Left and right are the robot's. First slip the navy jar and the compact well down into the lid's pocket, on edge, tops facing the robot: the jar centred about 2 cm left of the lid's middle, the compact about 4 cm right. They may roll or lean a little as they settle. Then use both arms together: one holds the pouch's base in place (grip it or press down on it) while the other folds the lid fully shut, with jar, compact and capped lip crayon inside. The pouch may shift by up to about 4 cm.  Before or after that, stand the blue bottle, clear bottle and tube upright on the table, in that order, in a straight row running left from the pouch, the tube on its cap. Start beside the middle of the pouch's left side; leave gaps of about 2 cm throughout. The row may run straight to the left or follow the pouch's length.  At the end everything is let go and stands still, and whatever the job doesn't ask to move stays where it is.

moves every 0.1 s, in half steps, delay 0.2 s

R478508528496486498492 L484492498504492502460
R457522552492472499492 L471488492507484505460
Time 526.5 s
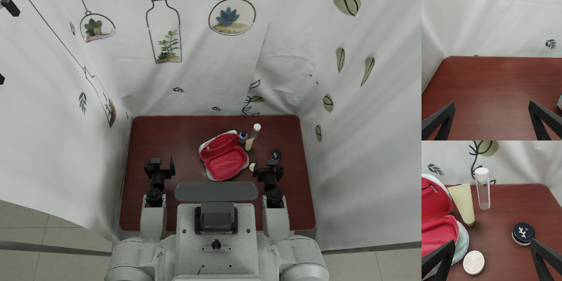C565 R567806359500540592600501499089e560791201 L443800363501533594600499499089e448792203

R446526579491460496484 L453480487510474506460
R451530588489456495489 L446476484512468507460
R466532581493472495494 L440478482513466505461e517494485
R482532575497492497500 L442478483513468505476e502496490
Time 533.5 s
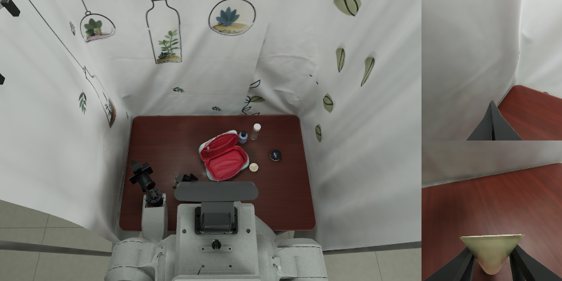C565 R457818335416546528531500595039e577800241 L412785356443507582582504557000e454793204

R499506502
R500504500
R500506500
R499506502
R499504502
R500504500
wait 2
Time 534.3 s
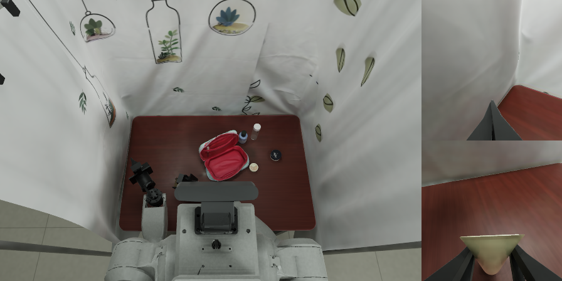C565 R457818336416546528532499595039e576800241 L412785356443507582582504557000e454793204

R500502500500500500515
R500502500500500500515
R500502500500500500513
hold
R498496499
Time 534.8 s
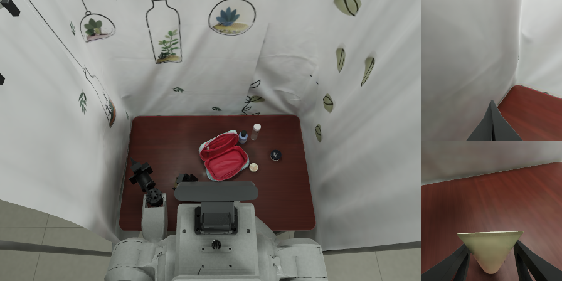C565 R457819336416546529532499595051e576800241 L412785356443507582582504557000e454793204

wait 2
R508492497
R516486493
R533478488
R549470486
R557466482
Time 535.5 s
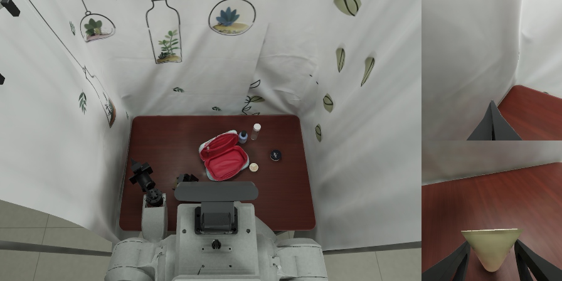C565 R457818335416546529532499595052e577800240 L412785356443507582582504557000e454793204

R556468480
R567480506500506500500
R581494535501514503500
R601504559504522502500
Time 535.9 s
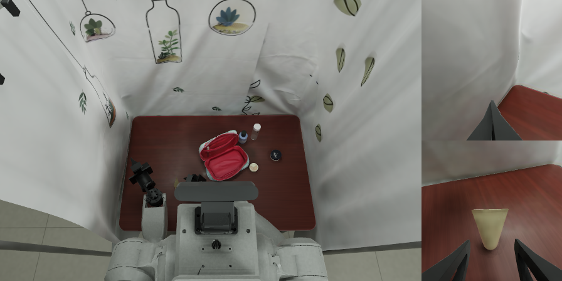C565 R468811333416546529533499595052e586797236 L412785356443507582582504557000e454793204

R609506562502524501500
R612508559501524503500
R610504563503524503500
R610504563503524503500
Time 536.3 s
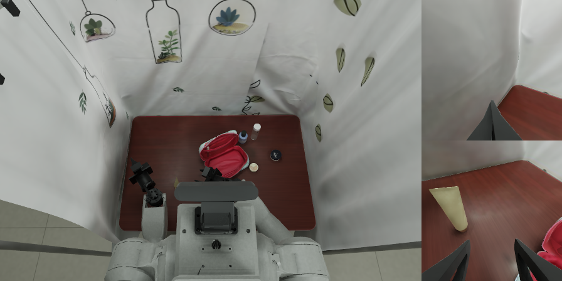C565 R488810345421544542546498589052e592795232 L412785356443507582582504557000e454793204

R609506562501524503500
R612508564501526503500
R610506563501526503500
R610504565503526503500
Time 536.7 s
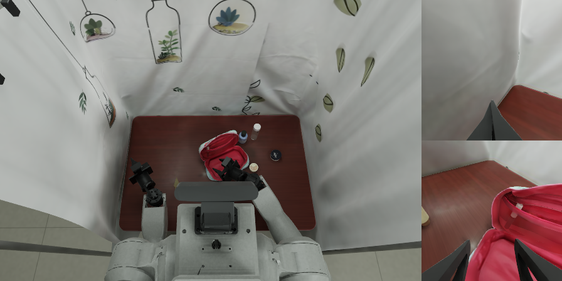C565 R510809358428540557561497579052e595794229 L412785356443507582582504557000e454793204

R609504567502524505500
R609504567502524505500
R608504568503524503500
R607500570503526503500
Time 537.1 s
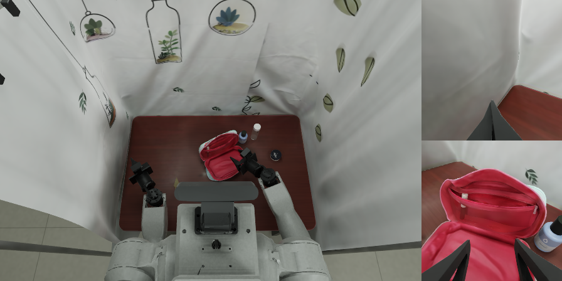C565 R532810371438538569574498567052e596793229 L412785356443507582582504557000e454793204

R610494574503526503500
R602496572505526504505
R595500574505524504505
R552512567503516503500
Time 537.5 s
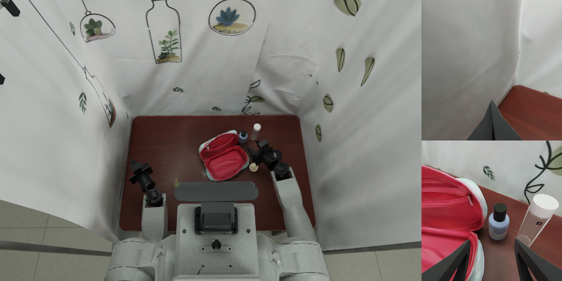C565 R554810385451536580585498553053e595794234 L412785356443507582582504557000e454793204

R515520564501506503500
R491514548
R490508535
R499500519
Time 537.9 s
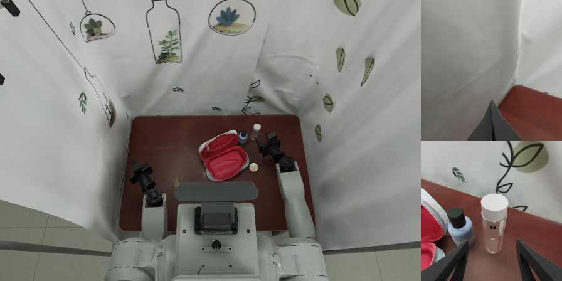C565 R564813396459534584590499544057e592796241 L412785356443507582582504557000e454793204

R499498508
hold
hold
hold
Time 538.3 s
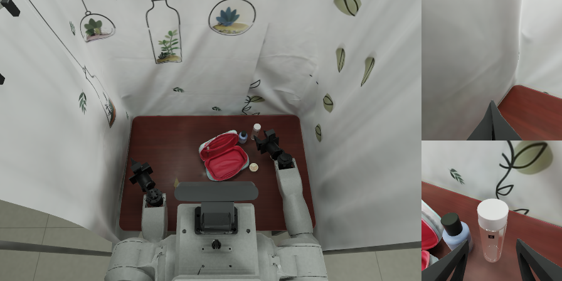C565 R563814400458533584589500545057e591796245 L412785356443507582582504557000e454793204

R495502511
R491506522
R484508534
R481506540
R486504533
R490502524
